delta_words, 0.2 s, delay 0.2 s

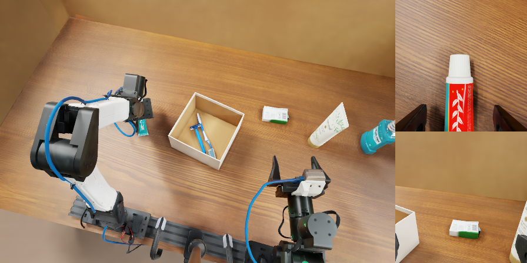R 252 637 206, 5 2 100, 100 -5 -5, 97. L -213 810 453, -9 89 46, 98 0 18, 57. Camera 832, 0 91 42, 100 0 0

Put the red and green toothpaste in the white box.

R right 0 open 1 L down 3 tipnear 1 open 1
